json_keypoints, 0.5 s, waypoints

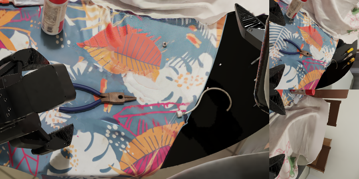R 474 -179 185, 81 54 -23, 59 -77 24, 92. L 336 115 69, 44 -60 -67, -90 -34 -28, 92. Camera 1 200 852, 39 -23 -89, -9 -97 21
{"right": {"points": [376.5, -244.4, 212.0, 440.5, -135.6, 171.8, 506.5, -222.7, 198.2]}, "left": {"points": [283.7, 187.0, 149.1, 286.1, 96.1, 52.7, 386.8, 134.6, 84.4]}}

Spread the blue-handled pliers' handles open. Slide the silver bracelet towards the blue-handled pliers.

{"right": {"points": [343.0, -240.2, 157.6, 357.9, -128.6, 87.7, 453.6, -176.3, 122.3]}, "left": {"points": [284.4, 187.3, 150.0, 286.8, 96.5, 53.6, 387.5, 135.0, 85.3]}}
